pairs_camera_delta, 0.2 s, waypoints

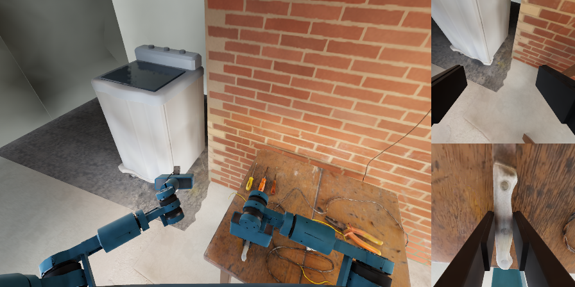R 123 387 795, -1 76 65, 93 24 -27, 17. L -163 150 934, -2 -1 100, 100 -2 2, 72. Base. Camera 847, 0 -76 -65

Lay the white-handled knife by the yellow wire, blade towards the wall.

R: position x=+1 y=+8 z=+6 rotation rx=+0.5 ry=+0.3 rz=+0.3 grip=-17 | L: position x=+0 y=+0 z=+0 grip=-1 | base forward=+0 left=+0 turn_left=+0.0
